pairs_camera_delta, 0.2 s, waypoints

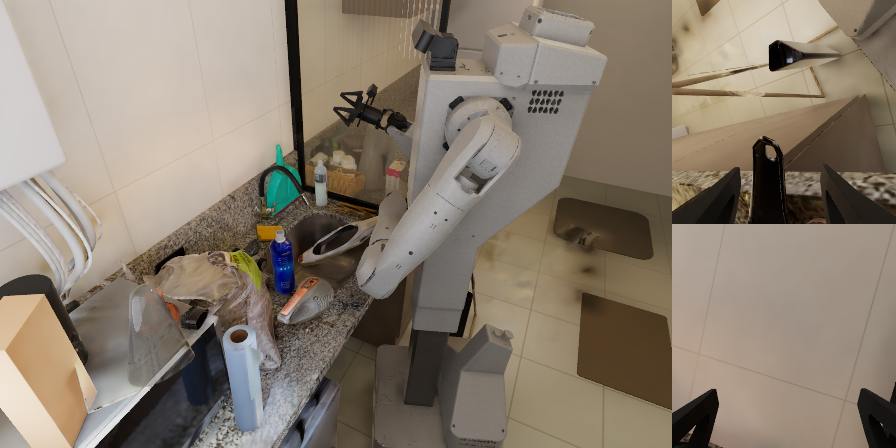R 15 -423 1459, -93 -37 -5, 25 -72 65, 89. L 318 38 1641, 49 54 68, -64 76 -15, 50. Camera 1244, 0 -83 -56

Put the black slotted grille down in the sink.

R: position x=+0 y=+0 z=+0 rotation rx=+0.1 ry=-0.1 rz=+0.0 grip=+1 | L: position x=+5 y=+0 z=+9 rotation rx=-0.2 ry=+0.0 rz=+0.0 grip=-1
